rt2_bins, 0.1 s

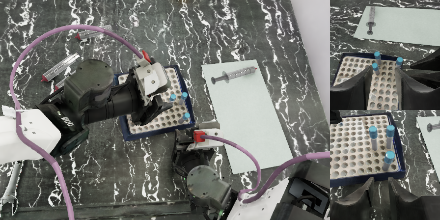R 261 -120 57, 97 14 -19, 15 -99 0, 24. L 306 -65 145, 39 -90 -19, -92 -39 -6, 37. Camera 23 15 703, 41 -13 -90, 1 -99 14

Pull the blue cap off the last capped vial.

0 128 128 128 128 128 128 191 131 125 120 130 130 121 149
